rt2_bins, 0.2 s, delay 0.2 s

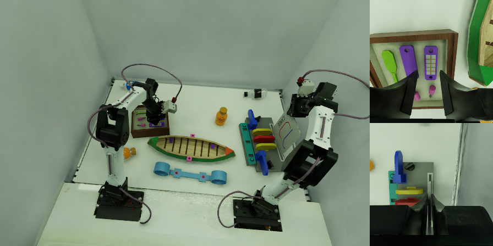R 404 -450 225, 69 6 -72, 9 -100 0, 5. L 396 199 87, 6 -37 -93, -99 -14 -1, 42. Camera -195 21 944, 56 2 -83, 7 -100 2

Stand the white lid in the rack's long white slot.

0 128 128 128 128 128 128 255 128 128 128 128 128 128 135
